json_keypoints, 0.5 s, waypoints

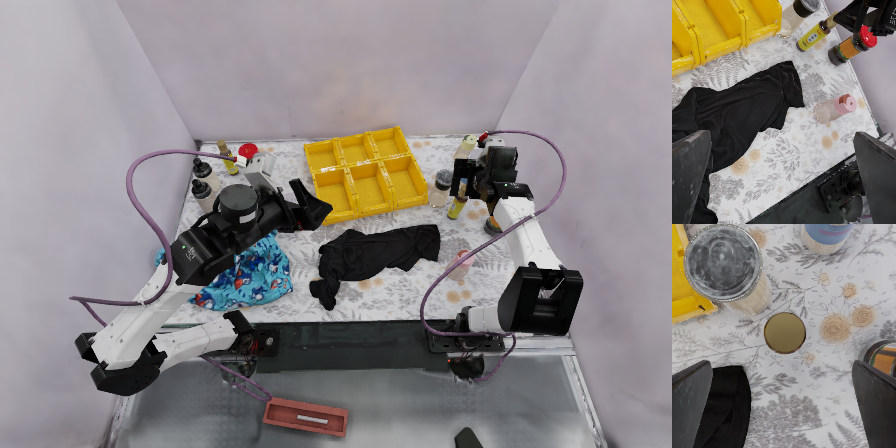R 377 -346 188, 75 -8 -65, -11 -99 0, 88. L 201 85 375, 75 -60 -29, -37 -74 57, 91. Camera -188 19 949, 51 2 -86, -1 -100 -3
{"right": {"points": [286.9, -335.7, 266.4, 383.4, -291.9, 188.3, 371.4, -399.5, 188.2]}, "left": {"points": [111.1, 156.7, 410.0, 180.2, 44.1, 406.4, 221.0, 125.6, 343.6]}}

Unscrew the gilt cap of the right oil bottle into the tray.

{"right": {"points": [310.3, -339.8, 228.2, 404.2, -307.9, 149.1, 395.7, -389.4, 148.7]}, "left": {"points": [122.6, 184.6, 302.3, 160.5, 58.0, 302.5, 240.3, 130.2, 276.6]}}
